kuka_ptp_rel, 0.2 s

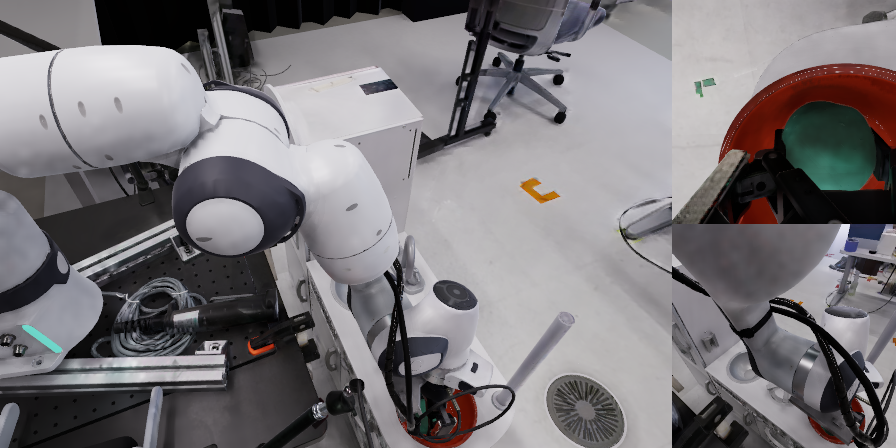R joints -15 84 -8 -77 -15 159 3, 557 -238 51, -10 -19 -98, 7 98 -20, 57. Camera 288 -472 965, 22 63 -74, 94 -33 0

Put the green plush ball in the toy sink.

PTP_REL {A1 0.39, A2 -4.87, A3 -0.16, A4 -5.26, A5 -0.19, A6 0.39, A7 -0.10}
GRIP(16.7)
